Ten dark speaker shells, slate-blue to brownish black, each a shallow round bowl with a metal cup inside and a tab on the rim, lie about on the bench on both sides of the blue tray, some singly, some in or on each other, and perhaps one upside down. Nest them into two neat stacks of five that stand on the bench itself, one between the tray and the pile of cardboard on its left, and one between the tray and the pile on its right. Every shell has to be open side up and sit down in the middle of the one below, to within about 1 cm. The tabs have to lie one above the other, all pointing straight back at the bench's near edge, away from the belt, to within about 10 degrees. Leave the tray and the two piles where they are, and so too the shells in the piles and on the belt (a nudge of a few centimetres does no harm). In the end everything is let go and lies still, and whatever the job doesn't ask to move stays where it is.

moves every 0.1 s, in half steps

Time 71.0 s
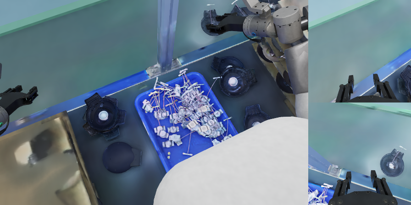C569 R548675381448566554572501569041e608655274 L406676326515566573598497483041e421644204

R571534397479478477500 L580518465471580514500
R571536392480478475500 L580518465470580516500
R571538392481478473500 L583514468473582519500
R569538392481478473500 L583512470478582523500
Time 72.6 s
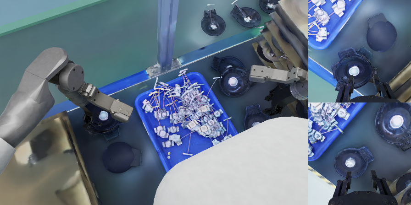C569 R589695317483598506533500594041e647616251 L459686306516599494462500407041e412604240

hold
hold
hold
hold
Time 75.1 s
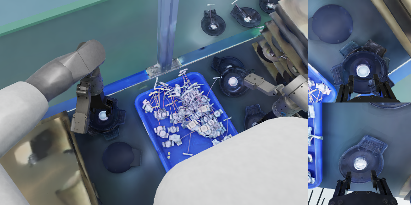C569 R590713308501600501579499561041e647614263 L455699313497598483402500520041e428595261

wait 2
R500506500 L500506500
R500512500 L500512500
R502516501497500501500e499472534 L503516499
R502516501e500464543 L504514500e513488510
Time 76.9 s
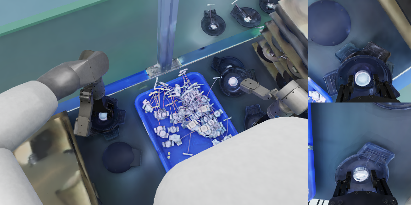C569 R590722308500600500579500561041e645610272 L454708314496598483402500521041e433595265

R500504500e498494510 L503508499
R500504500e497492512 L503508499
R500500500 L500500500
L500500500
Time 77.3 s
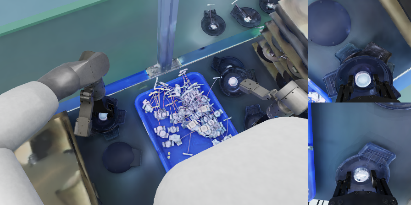C569 R590723308500600499579500561040e645609273 L454709314496598483402500521041e433596265

R500498500
hold
hold
hold
L500502500
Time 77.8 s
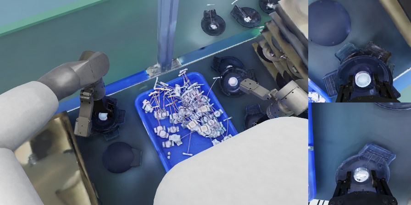C569 R590723308500600499579501561040e645609274 L454709314496598483402500521041e433596265

L500504500
L501506498
L500500500
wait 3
R500500500500500500474 L500500500500500500474
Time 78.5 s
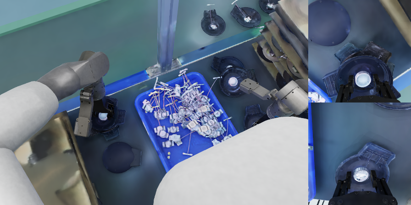C569 R590722308500600499579500561036e645609274 L454709314496598483402500521036e433596265

R500500500500500500474 L500500500500500500474
R500500500500500500483 L500500500500500500483
R500500500500500500486 L500500500500500500485
R500500500500500500486 L500500500500500500485
R500500500500500500486 L500500500500500500485
R502488501 L500488500
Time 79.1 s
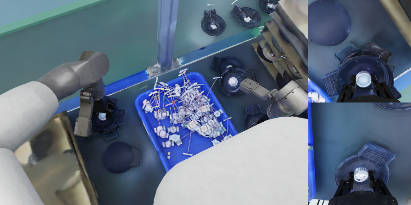C569 R590722308500600499579501561030e645608274 L454709314496598483402500520031e433595265

R503478499 L503476499
R503480503502482501490 L508468490500486500490
R500488504500464500490 L513468479500472500490
R500492506499436497490 L517482464501448503490
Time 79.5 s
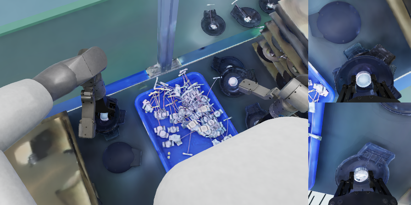C569 R591719308500600500566500575030e645604276 L458703311501598483400502503031e431590263

R496494511500416500490 L524494451500428504490
R496494511500406500490 L522500440499424504490e452498459
R499492513500398500490 L522498440499424502490e436520445
R499492513499392497490 L536498437499420497490
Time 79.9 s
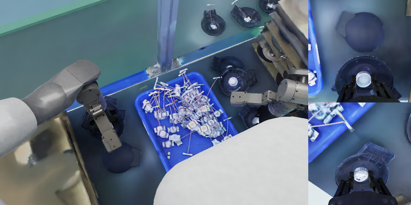C569 R589718311498600501515500599030e644603278 L462703300508599486415500448031e423588255

R502492512499388497490 L538498437499422497490
R504494512500388496490 L531500437498424499490e450524442
R507494514500394496490 L528498440501422498490e450532435
R501496513500406500490 L533500433500420496490
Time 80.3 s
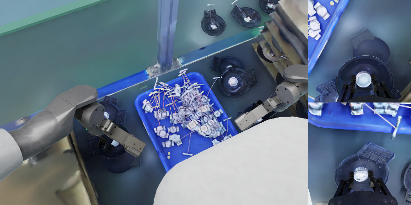C569 R589717313500600500441500581030e644602280 L468703289515599493458500409031e414592244

R499496514500410500490 L526502433499422497490
R499496513501412498490 L524512434498424499490
R494496515500412500490 L523520432498422499490
R495498513500410500490 L522524429499422497490e476582419
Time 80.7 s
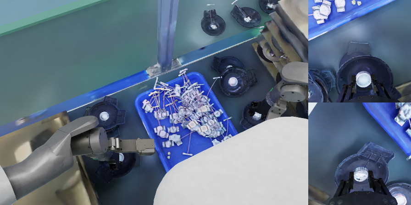C569 R589716315500600500403500526030e643604280 L471706277516599503516501401031e408601231

R496498516500412500490 L520524428499422497490e483596407
R495496513499412502490 L521524426499422497490
R492496514501410503490 L519526426499422497490
R495496513500410500490 L516526422499420497490
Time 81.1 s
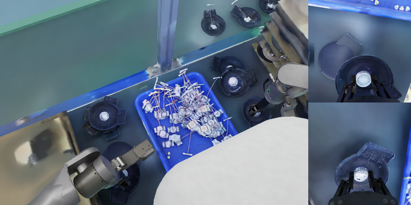C569 R588715318500600500409500459030e643605281 L474710265513598512564501423031e407619213

R493496512500412500490 L511528418498414499490
R494498510500432500490 L507524423496424499490e512528432
R495498507500450500490 L500522429496434500490e507512451
R494500504499474502490 L498512456496466500490
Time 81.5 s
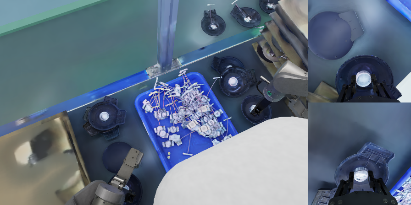C569 R588715320500600500436500423029e642607282 L474714254507598516591501459031e409625201

R496498500499494502490 L505504481498492499490
L503500497
hold
hold
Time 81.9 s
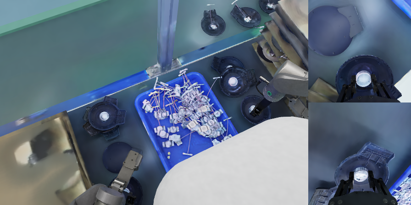C569 R588715320500600500437500423029e642607282 L475714253506598516592501461031e409625200

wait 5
R500518500 L500518500498504499490
R500536500500498500490 L500534500
R497538497 L497536497
R498530495 L500528496
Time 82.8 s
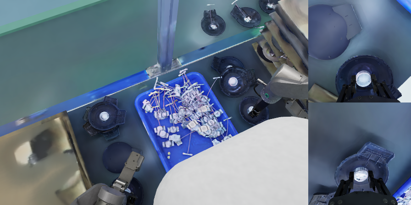C569 R588720321500600501437501422029e641610282 L475720253507599516591500459031e410627201

R497518497 L499518497
R497512497 L498512499
R497508497498500499514 L498506499500502500514
R499504497498500499512 L498504499500502500511
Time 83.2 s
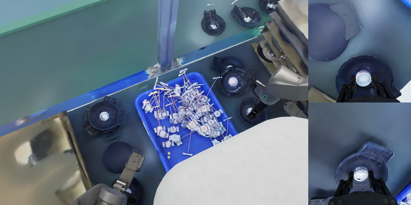C569 R588722320500600500437500422035e641612282 L475721253508598516591500458036e410628201

R499502497500500500509e498496506 L498502499500500500508
hold
hold
hold
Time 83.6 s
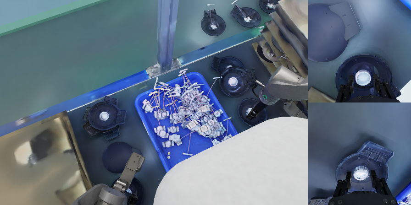C569 R588722320500600501437501422040e641611283 L475722253508598516591500458040e410627201

hold
R498488499 L498488499
R498474499 L498474499
R495462513500508500500 L492458527499502502500
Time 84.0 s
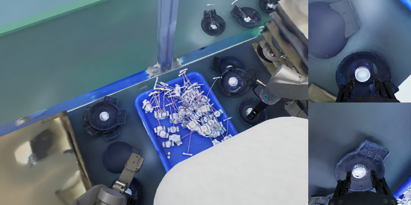C569 R587719320500600499436499423040e641610283 L475719252507599514591499458040e409626202

R492458527500518500500 L484450552
R481468548502532501500 L473450597499506504500
R474480561503542499500 L465456622496508505500e500490588
R466486564502544501500e472536528 L455458646498506506500e502482604
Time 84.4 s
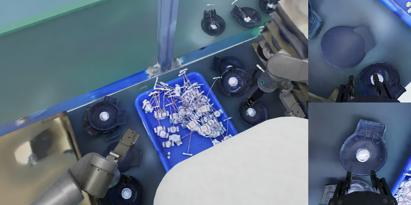C569 R584713328500600499419500441040e639614285 L470710269507599509589498455040e409624214

R465484566504544501500e470526533 L453458641497506507500
R470484570504546500500 L454462637495506507500
R467488567502546501500 L456466638496506505500
R467490567500546500500 L446474638496508509500
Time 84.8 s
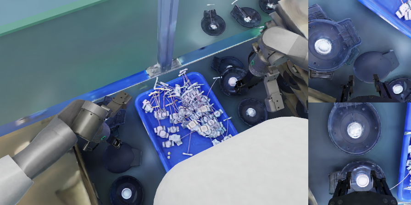C569 R578711340500600499404500471040e632620291 L462705295505600504587497450040e412614236

R467488567502546501500 L446478636494508510500e548402622
R472490554502536501500e469502535 L457484608494506509500e550428595
R480492539500528500500e477492530 L462486586499504508500
R493494523501514498500 L479494541
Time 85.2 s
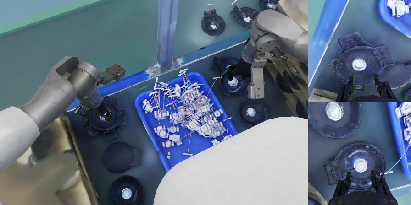C569 R573709350500600500400500494040e627622296 L455702314501600500585500447040e420602252

R496496509 L493496517
hold
hold
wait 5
R501504496514500503500
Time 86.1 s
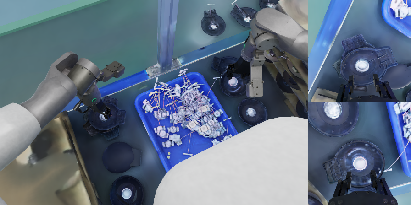C569 R573709351500600502400500495040e627621296 L455702315500600500585500447040e421601254

R503506493529500507500
R509508482528498507500
R508508480528498505500 Le509468514
R507508483532500506500 Le512458518
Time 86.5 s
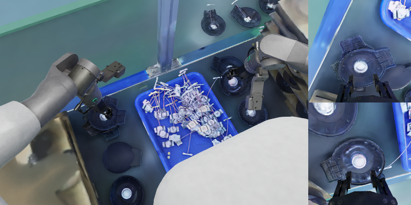C569 R573710350495597525400496495040e635616289 L455702315501600500585499447040e421599254

R506508479526498506500 L493496502
R509510478525498503500
R507508481530500505500 L503502497
R506510479526498504500 Le517458517
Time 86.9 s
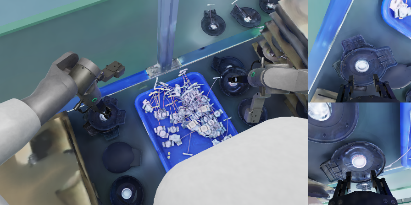C569 R573711348491588546400493494040e639612285 L455702315501600500585499447040e422597255

R505512483511498500500 L499506502e523454522
R501512492 L492508503
R499510502 L499514502
R500510504 L504516501
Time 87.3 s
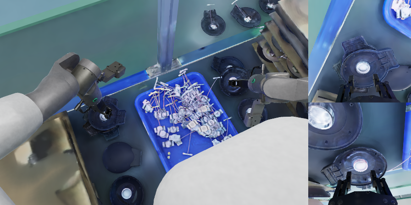C569 R574713347491587548400493493040e640612284 L455704315500600500584501446040e425593258

R499510504 L504518500e519488516
R499508504 L502518501e519486516
R499508504 L497514503
R498508506 L499514504500496500500
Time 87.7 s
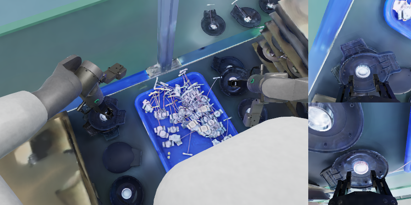C569 R574715348491587548400493493040e639613284 L455707316500600500584500446040e427593260

R498510506 L502516501
R498510506 L500518500
R498508506 L500518500
R498508506 L498516499
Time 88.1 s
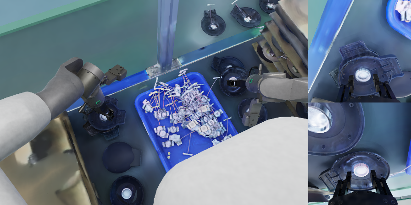C569 R574717349491587548400493493040e638615284 L455710316500600500585500447040e428595261

R498508506 L500514500
R499508504 L500514500
R497506503 L501510498
R497504503 L501504498
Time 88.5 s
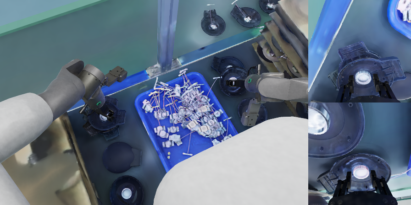C569 R573718350491587548400493493040e638616285 L455711316500600500585500447040e428596261

R499504504
R499504502
R499504502
R497504501
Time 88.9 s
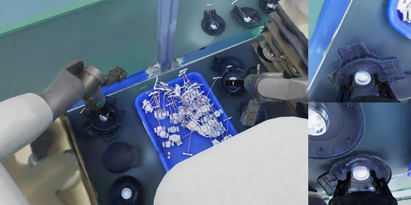C569 R573719350491587548400493493040e638617285 L456712315500600500585500447040e428596261

R499504502
R499504502
R499504504
R497504503
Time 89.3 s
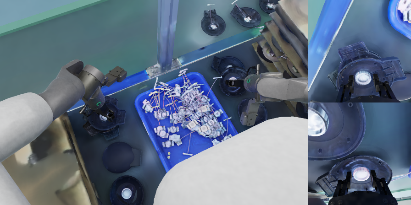C569 R573719350491587548400493493040e637617285 L455712316500600500585500447040e428595261

R500500500
R500500500
hold
hold
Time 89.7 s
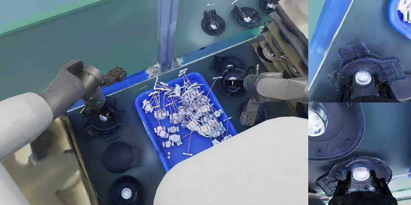C569 R573719351491587548400493493040e637618285 L455712316500600500585500447040e428595261

R500500500500500500475 L500500500500500500474
R500500500500500500475 L500500500500500500474
R500500500500500500483 L500500500500500500483
R500500500500500500485 L500500500500500500486
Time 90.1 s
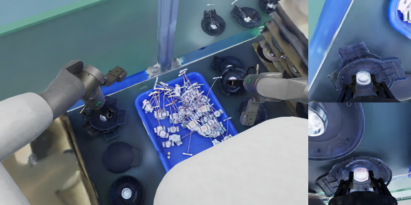C569 R573719351490587548400493493030e637617285 L455712316500600500585500447029e428595261

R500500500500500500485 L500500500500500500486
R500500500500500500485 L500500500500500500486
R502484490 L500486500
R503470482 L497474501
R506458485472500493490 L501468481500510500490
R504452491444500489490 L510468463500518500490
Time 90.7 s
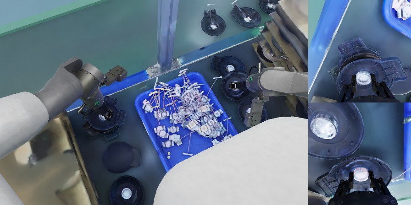C569 R575715344494595532400496494030e637615286 L456707313500600500583500444029e427591259

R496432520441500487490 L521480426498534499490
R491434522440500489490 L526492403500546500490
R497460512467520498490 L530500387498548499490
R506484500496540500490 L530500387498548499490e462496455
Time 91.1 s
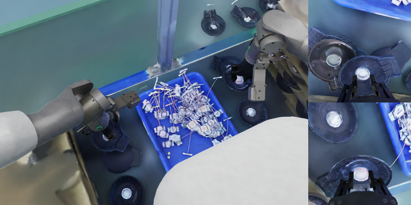C569 R574706345500600500400500505030e631618293 L460705295499600501561501421021e421586253

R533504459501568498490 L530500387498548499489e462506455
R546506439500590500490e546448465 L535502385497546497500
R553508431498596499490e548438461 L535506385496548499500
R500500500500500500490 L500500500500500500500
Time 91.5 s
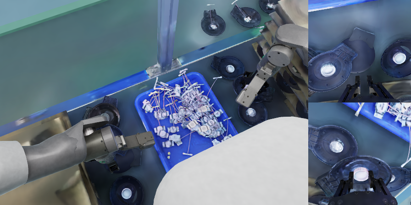C569 R581707336499600500415499553030e638611288 L466706276500600499536499407015e417585248

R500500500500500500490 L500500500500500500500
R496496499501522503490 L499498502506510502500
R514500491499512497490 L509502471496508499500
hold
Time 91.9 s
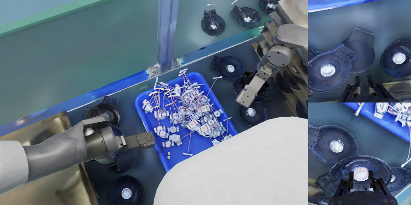C569 R581707337499600501418499557030e638611288 L466706276500600500534500406015e417585248

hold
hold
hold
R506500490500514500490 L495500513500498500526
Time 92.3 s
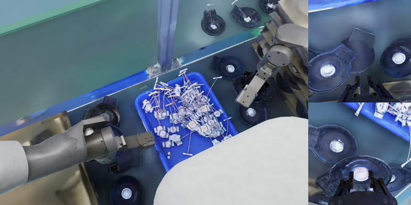C569 R581707336499600501419499559030e638610287 L466706276500600500534500406019e417585248

R513502479499528497490 L490498524500496500526
R530504462499550497490 L484496545500496500517
R536506452498566499490 L482492562500496500500e499514502
R547508446499570497490 L478492573e499520504
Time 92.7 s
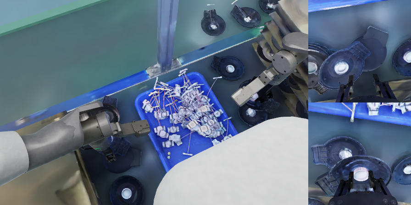C569 R586708329499600500449499586030e641605284 L462705286499600500536500407040e418585249

R544508444499570497490 L482494568501492498500
R538506453499556497490 L485496554502494501500
R531504465499540497490 L490496541
R518502481499520497490 L496498520e499510502
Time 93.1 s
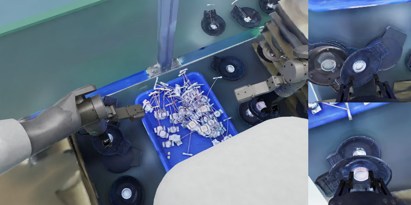C569 R592708321500600500483500599030e644597281 L459704295499600500539501408040e419586251

R509500493 L499498508e495512496
hold
hold
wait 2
L503506497514498501500
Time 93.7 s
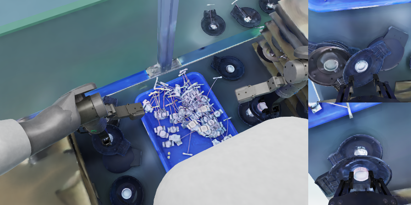C569 R592708321500600500484500599030e644596281 L459704296499600503539503408040e418588249

L504512495531498504500
L509516482535500505500
L512516481535500505500
L512516481535500505500
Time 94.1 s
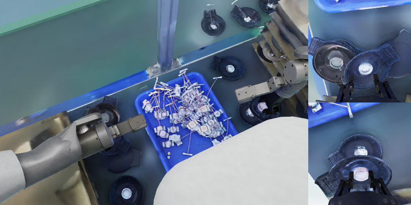C569 R592708321500600500484500599030e644597281 L459707296493595529539530413040e412596241

L509516482536500508500
R486524499 L508526490518502503500
R471546497502498501490 L507538498
R466550493 L497530512
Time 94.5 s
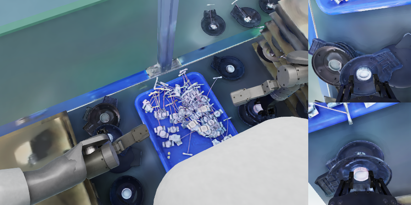C569 R589714321501600501483499599030e643602282 L460711296492591541538541417040e410603238

R477542497 L498524506
R489530500 L499516504
R494520500 L499514502
R497510501500498500514 L500508500500500500474
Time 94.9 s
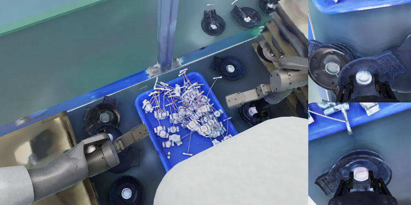C569 R588719320501600501483499599031e642607283 L459714296492591540538540417036e411605239

R496504500500498500511 L501504498500500500474
R496502499499500502508 L500502500500500500483
L500502500500500500484
L502502501500500500484
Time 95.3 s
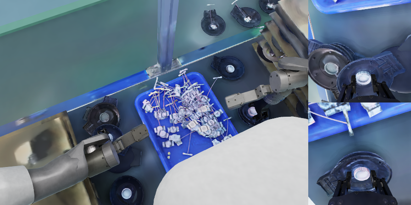C569 R587719320500600500482500598040e642607283 L459714296492591540538540417031e411605239

L500502500500500500484
R499486502 L504488491
R499472502 L505474483
R483446500497500512500 L503460486476500495490
